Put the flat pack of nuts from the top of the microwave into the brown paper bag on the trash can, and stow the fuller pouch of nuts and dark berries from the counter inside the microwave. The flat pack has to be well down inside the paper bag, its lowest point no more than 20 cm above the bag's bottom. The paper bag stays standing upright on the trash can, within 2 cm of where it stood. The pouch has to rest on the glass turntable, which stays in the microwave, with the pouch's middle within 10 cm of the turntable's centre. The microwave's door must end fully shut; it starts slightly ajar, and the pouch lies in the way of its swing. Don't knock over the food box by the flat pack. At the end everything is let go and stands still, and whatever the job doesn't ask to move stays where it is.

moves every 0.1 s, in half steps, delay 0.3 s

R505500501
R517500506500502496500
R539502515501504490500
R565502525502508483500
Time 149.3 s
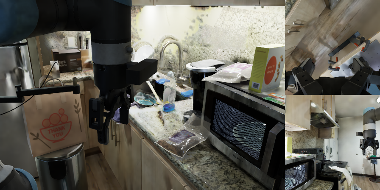C520 R487568359499600502460502408085

R592504539505512476500
R615504556508514470500
R636504571509518464500
R650502591514518460500
R658500609519520457500
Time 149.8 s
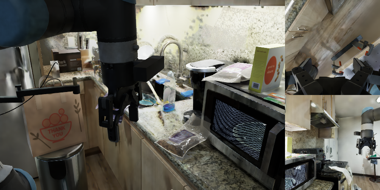C520 R494568362506600503458505410085

R662498628524520454500
R660494648530520452500
R652490664536520451500
R640488678542518453500
R625484689547516454500
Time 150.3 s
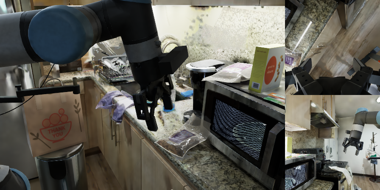C520 R517567375528596509452522415085

R606482695551512457500
R585480698554510462500
R563480697554506466500
R544480692555504471500
R526482681552500474500
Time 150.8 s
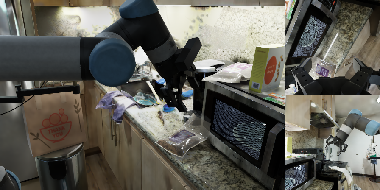C520 R539564401553581524454552428085

R513486666550498478500
R500488648546498483500
R492492625539496487500
R488496599532496491500
R488500572522496494500
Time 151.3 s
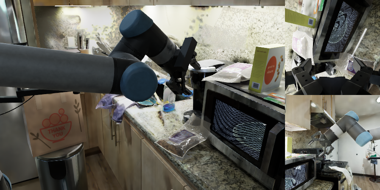C520 R546559429566562543463576447085

R492506546514498496500
R494508526509498499500
R497510515
R498512508
R498512504
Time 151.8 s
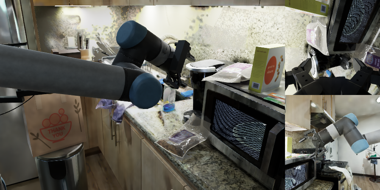C520 R545557443568550553469586459085

R498512504
R498510501
R498508501
R500504500
hold
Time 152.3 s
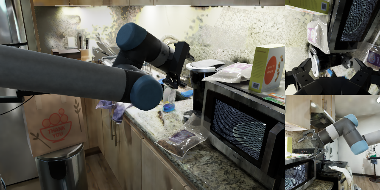C520 R545557444568549554469586460085

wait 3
R505498501
R516500507503502494500
R534502515507504489500
R553504525514504480500
R569508532519506473500
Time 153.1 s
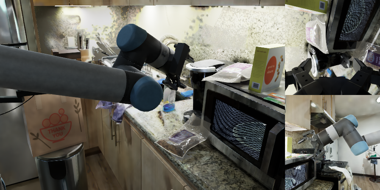C520 R545559445567550554468586460085

R579512537525506467500
R582516538527506463500
R578522538531504461500
R568526534531504461500
R555530528531504461500
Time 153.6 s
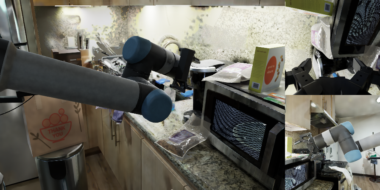C520 R552560448573539556476591467085

R543530522528504465500
R530528515524502470500
R519520510517502478500
R511512507513500486500
R506506503507500492500
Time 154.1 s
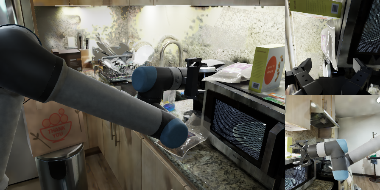C520 R562565453580516558494598482085

R504500502504500495500
hold
R503496501
R501496502
hold
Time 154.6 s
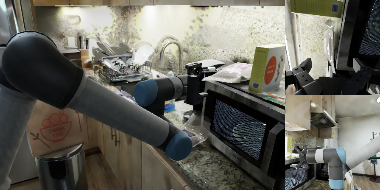C520 R564568454581506559501599488085

hold
hold
hold
hold
R510498506500500500460
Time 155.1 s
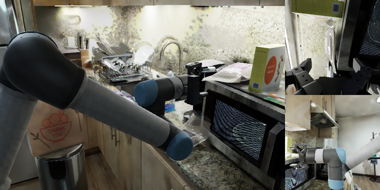C520 R564567454581505559502599489085

R519496512500502500460
R523496516500502500460
R529498522
R533500525500500500460
R533502525500500500463
R536502526500500500474
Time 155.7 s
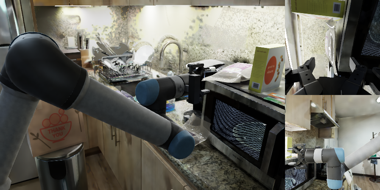C520 R566567455581505558502599489064

R537504525500500500474
R535504524500500500486
R535504524
R533504525
R532504523
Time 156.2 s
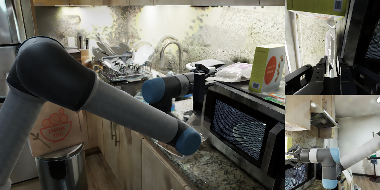C520 R571567459581505558502599489020

R524504518
R516502512
R510502506
R506502503500500500481
R503502501500500500481
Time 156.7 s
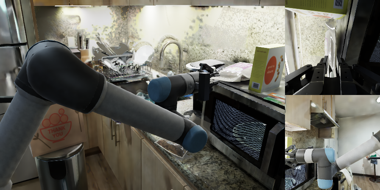C520 R576567463581505558502599489019

R503502501500500500481
hold
R500500500500500500494
hold
hold
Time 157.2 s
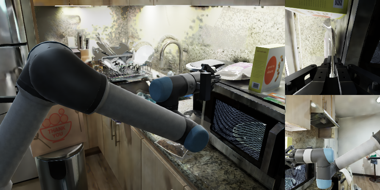C520 R577567463581505558502599489005

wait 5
R495488496
R489478493
R484468488
R480460486
R479456484
R479454484
R485464486
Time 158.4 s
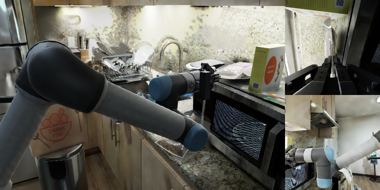C520 R576566463581505558502599489004

R490474490
R493484492
R497490495
R498494497
R498496497
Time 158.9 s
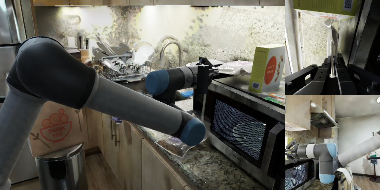C520 R573561461581505558502599489004

hold
hold
hold
hold
hold
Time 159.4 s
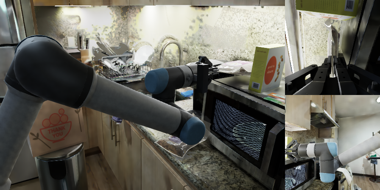C520 R573559461581505558502599489004

hold
hold
hold
R495506499
R488510495
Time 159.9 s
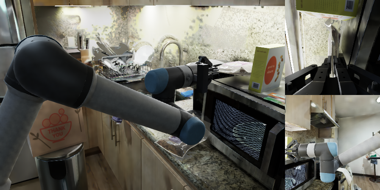C520 R573559460581505558502599489005

R483516491
R481516490
R481516490
R481514490
R481514490
R483514491
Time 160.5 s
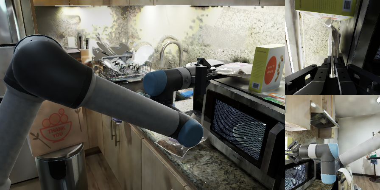C520 R571561460581505558502599489005

R486512492
R490512494
R493512495
R494512497
R496512498
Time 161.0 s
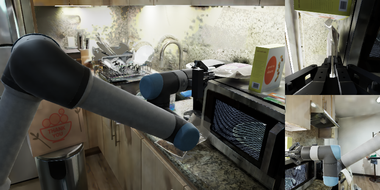C520 R569563458581505558502599489005

R496512498
R496512498
R497512499
R497514499
R497514499
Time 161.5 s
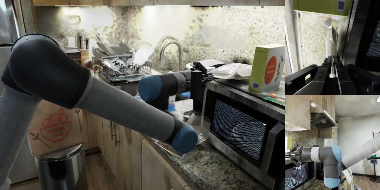C520 R568564458581504558503599489005

R499514498
R499516498
R500516500
R500516500
R500518500
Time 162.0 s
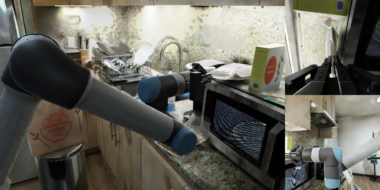C520 R567565458581504558503599489004

R500518500
R500520500
R500518500499500503540
R500516500499500503540
R503514501499500503540
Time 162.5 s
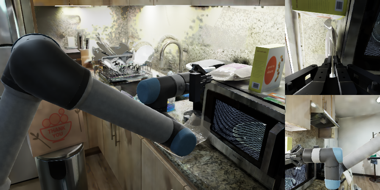C520 R567566457581504558503599489004

R503512501499500503540
R503512501499500503528
R503512501499500503514
R503510501
R503508501
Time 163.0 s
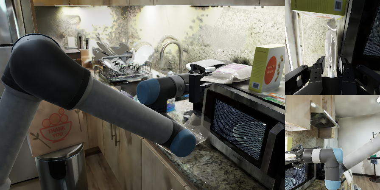C520 R566566457581504558503599489038

R501506502
hold
hold
hold
hold
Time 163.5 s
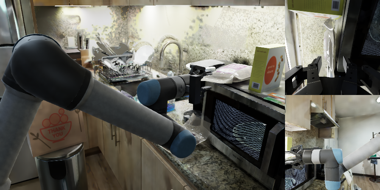C520 R567568457581505558502599489045

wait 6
R505498509500502500500
R512498516500504500500
R517500522
R519500526500506500500
R516500520
R511500515
R508500509500502500460
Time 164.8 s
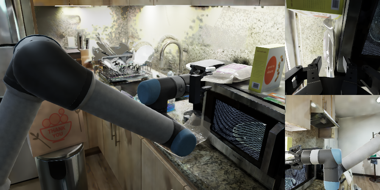C520 R568568459582505557501599489045

R505500504500502500460
R504500502500500500460
hold
R503500501500500500469
R501500502500500500484
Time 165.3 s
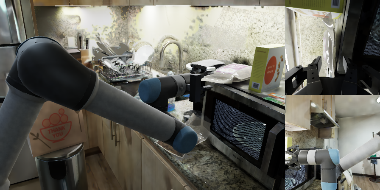C520 R569568461583505556501599489038

R500498500500500500494
R500496500500500500494
R499496498500500500495
R499496498
R499496498
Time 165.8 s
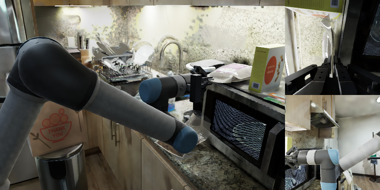C520 R569569461583506556501599488005

R499494498
R499494498
R494484497
R489474493
R485466490
R481462488
R480460486
R480460486
R483468487
R490478490
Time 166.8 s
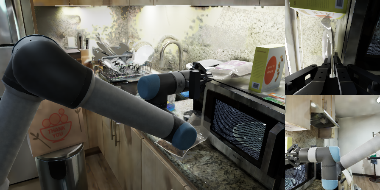C520 R568565460583506556501599488005

R493488492
R497494495
hold
hold
hold
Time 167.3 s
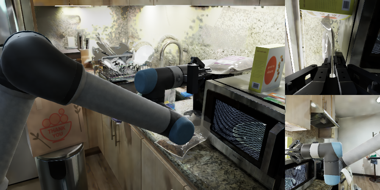C520 R566560459583506556501599488005

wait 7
R494488497
R480458486499496503496
R454414469497490506496
R422370448494484510496
R383336429493478516496
R347320415492476518496
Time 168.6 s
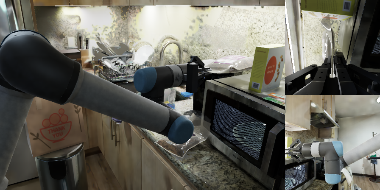C520 R565558458582506556501599488005

R370358432493480516496
R352368428496480516496
R345384432496480516496
R345398435497482515496
R368422447499484514496
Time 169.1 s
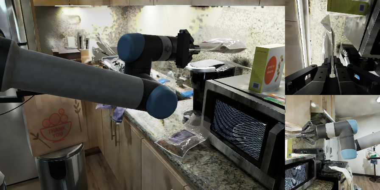C520 R549535448576514564495599485005

R406450465499490510496
R444472479500494507496
R471488489
R488496495
R495500499
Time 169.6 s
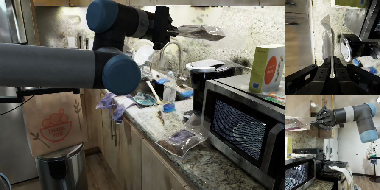C520 R528521440569520570489598483004

hold
hold
hold
hold
hold
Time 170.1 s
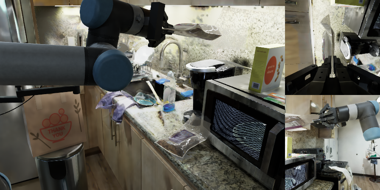C520 R526520439568521570488598483004

hold
R501500506
R498498524497496502496
R492498553493490504496
R482496589488484507496
R467494627483478510496
R447494665476472511496
R423496699470466513496
R391500727463460512496
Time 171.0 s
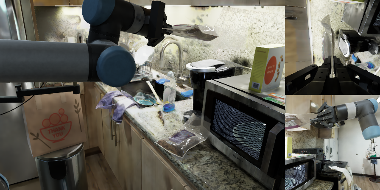C520 R525520444565524572487597480004

R407502683471468510496
R378506696466464508496
R345512708461458509496
R369510666469466506496
R328516683461458504496
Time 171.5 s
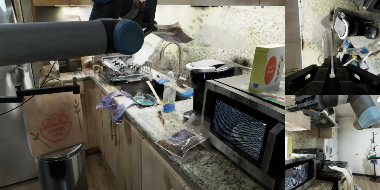C520 R514520472550539577485592463004

R288522689457452502496
R321520650465462499496
R278526656460454498496
R331520612471466498496
R286526617463458496496
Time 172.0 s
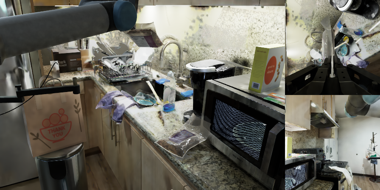C520 R491522500533555577492582444004

R241532615458452492496
R282526591465460492496
R243532584462452490496
R308524556473464493496
R273530551466458490496
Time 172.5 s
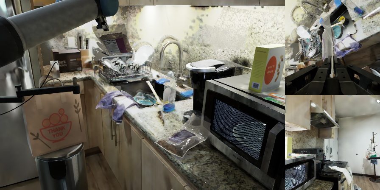C520 R459526519517569570507570429004

R244534537464454486496
R291528526471462489496
R271532515469458486496
R270532502470458485496
R267534489469456483496
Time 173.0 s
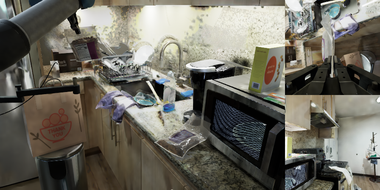C520 R425531529507580559527556421004

R278532480472458484496
R313528476476464486496
R361522479482472489496
R410514485489482493496
R447508492493490495496
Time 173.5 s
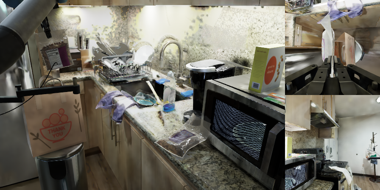C520 R391536529502588547548540422004

R472504495496494498496
R486502499
R494502501
R497502502
hold
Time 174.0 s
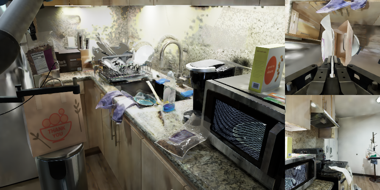C520 R377538526501591541556533425004

hold
hold
hold
hold
R499510503499502498496
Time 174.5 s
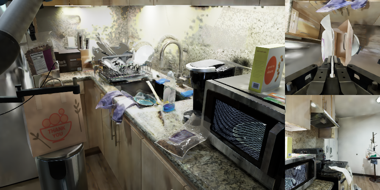C520 R377538526501591541557533425004

R498522508498502497496
R495532512
R493542516497502495496
R493546516494502494496
R491548517494502494496
R492550518494502494496
R492550518494502494496
R494550517494502494496
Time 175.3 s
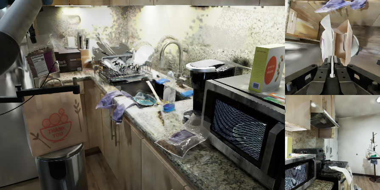C520 R376542528503592540557531424004

R494550517494502494496
R493550516494502494496
R493550516494502494496
R491552517494502494496
R491552517494502494496
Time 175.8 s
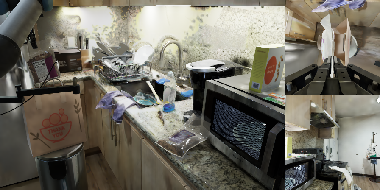C520 R375549531506593537558527423004

R491552517494502494496
R494552517494502494496
R493552516495502496496
R495552515494502497496
R494552513494502497496
